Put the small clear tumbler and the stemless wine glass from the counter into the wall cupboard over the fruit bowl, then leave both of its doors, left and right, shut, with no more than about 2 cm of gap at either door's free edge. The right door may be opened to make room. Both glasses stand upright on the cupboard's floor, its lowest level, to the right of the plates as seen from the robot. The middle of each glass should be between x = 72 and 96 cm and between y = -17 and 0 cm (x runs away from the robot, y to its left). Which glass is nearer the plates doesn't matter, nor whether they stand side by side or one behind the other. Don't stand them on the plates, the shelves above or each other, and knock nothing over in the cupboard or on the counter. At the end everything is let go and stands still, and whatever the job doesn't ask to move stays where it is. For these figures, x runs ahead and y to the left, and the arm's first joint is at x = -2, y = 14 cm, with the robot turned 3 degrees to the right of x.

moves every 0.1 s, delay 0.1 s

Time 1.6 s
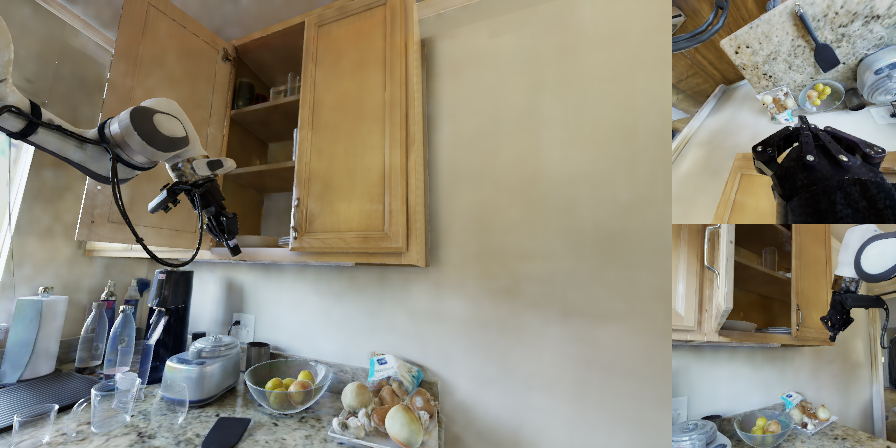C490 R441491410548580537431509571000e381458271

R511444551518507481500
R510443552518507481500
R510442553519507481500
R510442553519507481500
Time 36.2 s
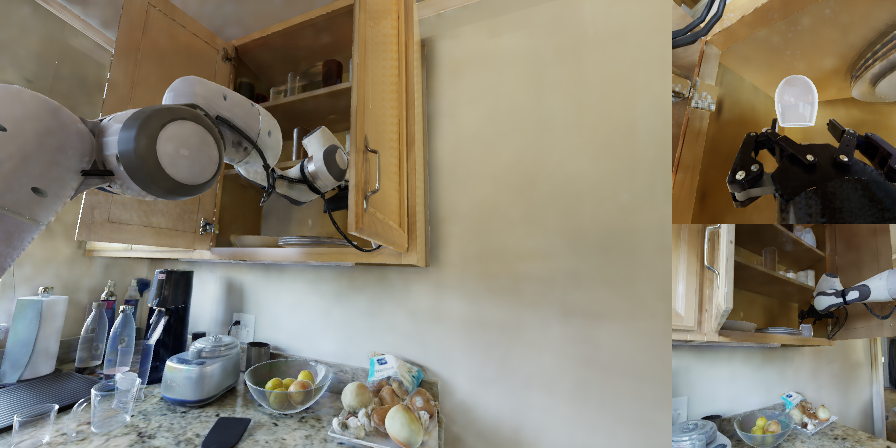C490 R531462461559556558430500572088e435466327

R462507458498502501500
R462507457498502501500
R460508455498502501500
R459507454
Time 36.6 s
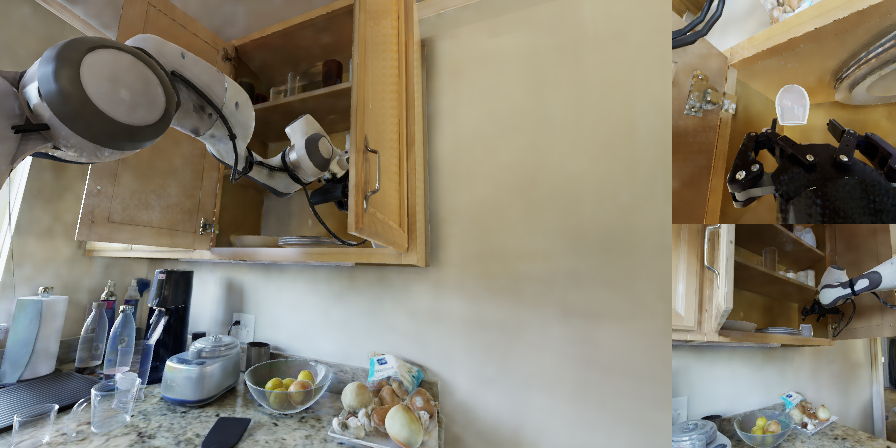C490 R521460452559557557431499572088e424458317

R459507454
R469508462
R469509462
R469510463
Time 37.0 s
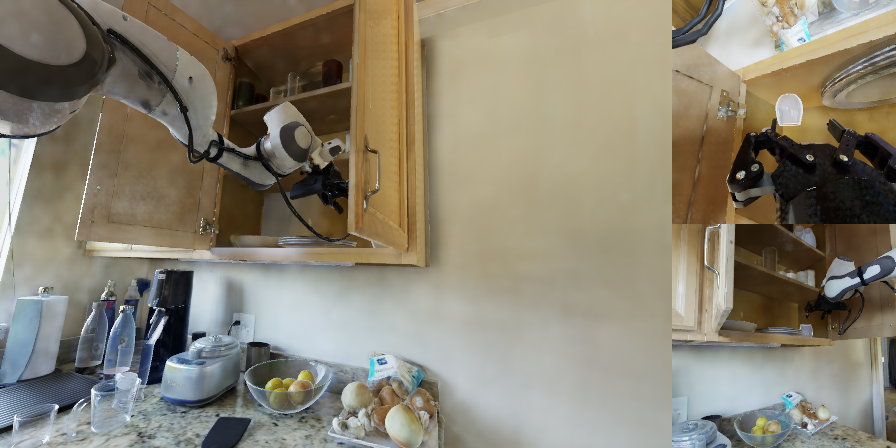C490 R510459443559557557431499572088e411454309

R465510461
R473509469
R469511471499502499500
R465515474499502500500
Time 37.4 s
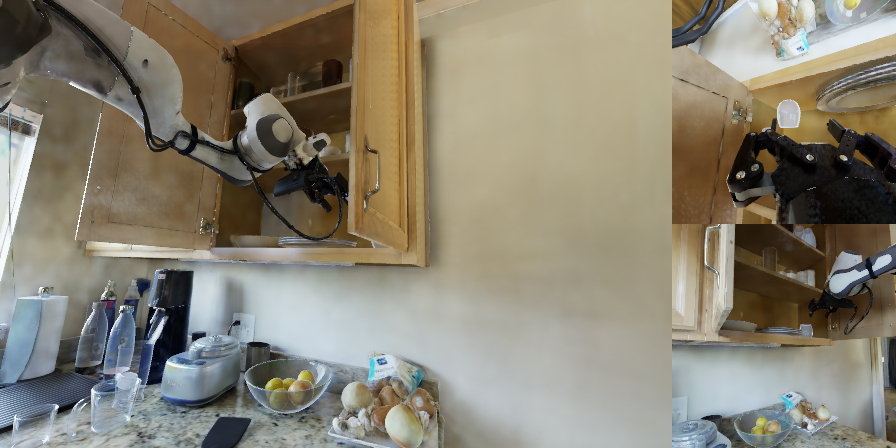C490 R501460435560558556432500573088e401452302

R462518475
R458522478499503501500
R456524480500504502500
R455527482500505502500
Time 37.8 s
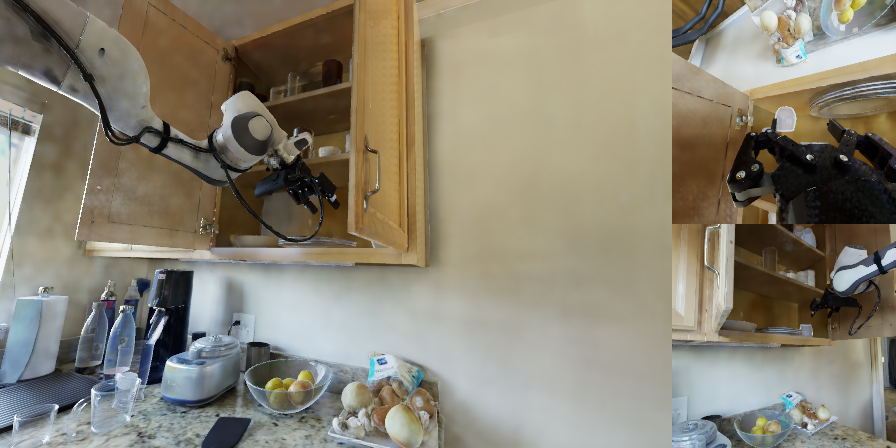C490 R490464430560558555432501573088e391453296

R455530486499505502500
R456533489499505502500
R457534491499505502500
R468528492499505501500
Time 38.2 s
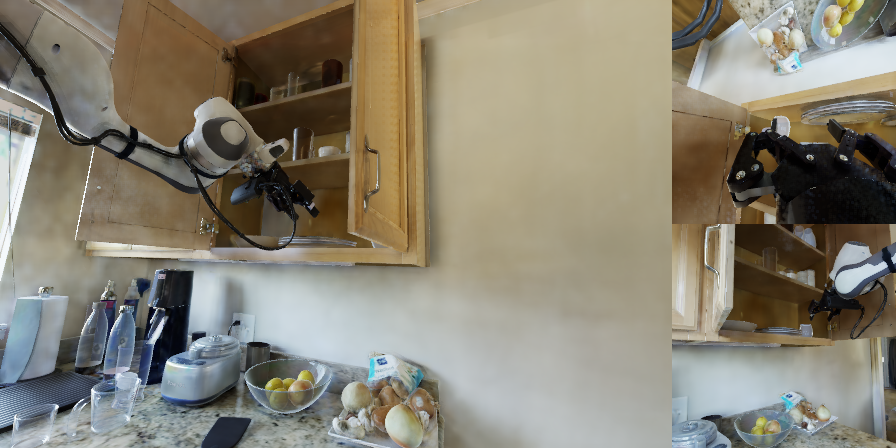C490 R476471428560560553434499575088e383455292

R468527493499505501500
R468527493499506501500
R464530494498506501500
R471525493498505501500
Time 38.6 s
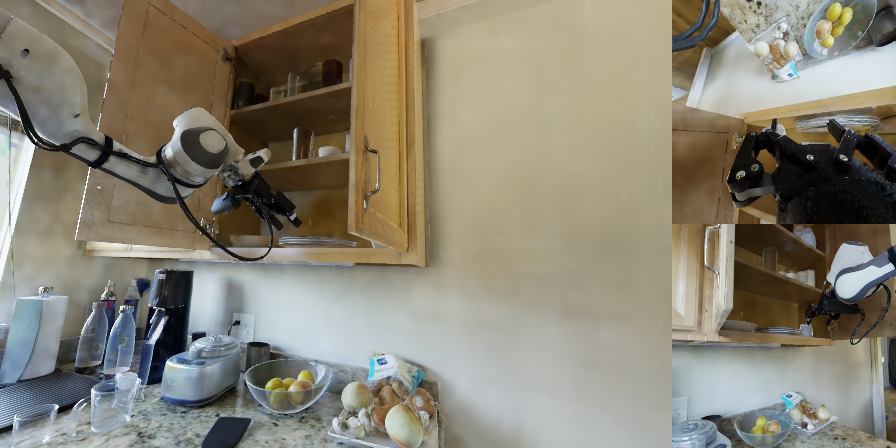C490 R466478428560561552435498576088e377457289

R470526492498506500500
R469526491498506500500
R464530492498506501500
R471525493498506500500
